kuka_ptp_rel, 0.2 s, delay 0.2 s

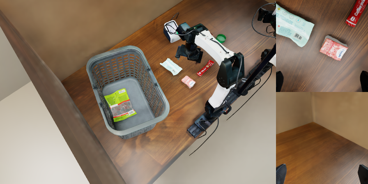R joints -41 27 19 -2 -1 0, 209 -432 243, 74 -65 -18, -66 -75 0, 95. L joints -12 94 85 -79 7 48, 291 170 187, 2 -14 -99, -88 -48 5, 93. Camera -71 844 1190, 35 -30 -89, -65 -76 0

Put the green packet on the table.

R: GRIP(95.4)
L: PTP_REL {A1 8.94, A2 0.15, A3 6.66, A4 -1.56, A5 2.18, A6 0.12}
L: GRIP(94.0)
